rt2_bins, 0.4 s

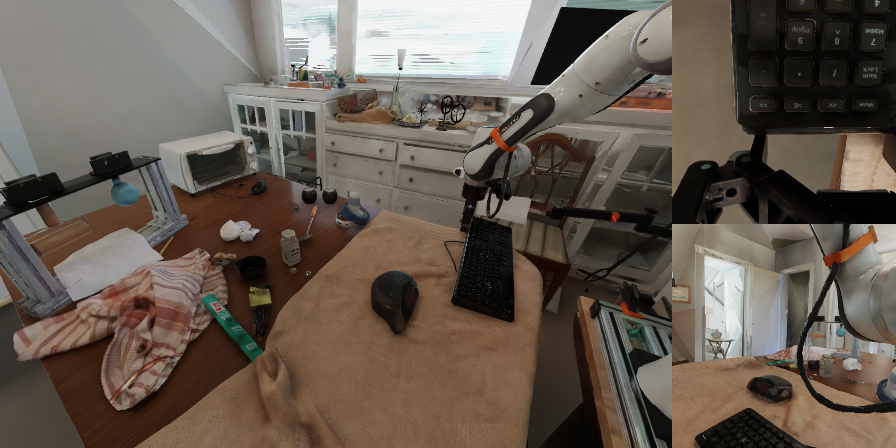R 446 -427 16, 0 2 -100, -8 100 2, 84. Camera 396 524 544, 45 -72 -53, -85 -53 0

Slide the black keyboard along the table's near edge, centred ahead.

0 116 125 131 128 129 117 11
